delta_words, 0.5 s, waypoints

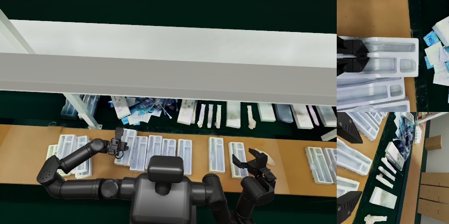R 450 1091 340, -27 58 77, 95 2 32, 108. L -290 1258 410, -1 97 23, 99 4 -12, 5. Camera 1345, 1 87 49, 100 -1 0

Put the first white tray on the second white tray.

L right 78 down 6 near 24 tipnear 3 ccw 3 tipright 2 close 5
